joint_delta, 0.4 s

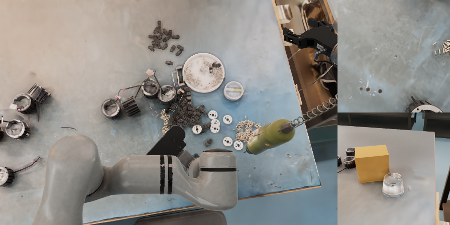R joints 23 103 -57 -91 -135 -76 153, 512 -333 180, 76 20 -61, 25 -97 0, 64. L joints -85 -119 138 78 119 93 -318, 231 -20 38, 11 10 -99, 65 -76 0, 50. Camera 175 27 845, 25 -3 -97, -13 -99 0

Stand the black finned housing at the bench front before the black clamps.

L499500502496500494503514
